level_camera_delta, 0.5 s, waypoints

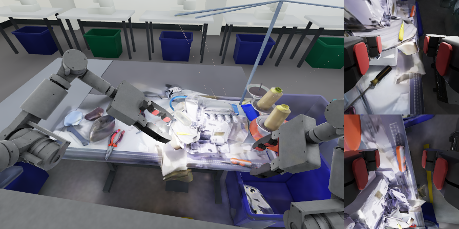R 392 677 385, -14 95 27, -34 21 -92, 106. L -16 599 506, 73 68 -4, -9 3 -100, 106. Base. Head 8 45. Camera 774, 0 71 71, 100 -1 0

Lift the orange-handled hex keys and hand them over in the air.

R500500500500499500500 L403531445500491548500 E499499
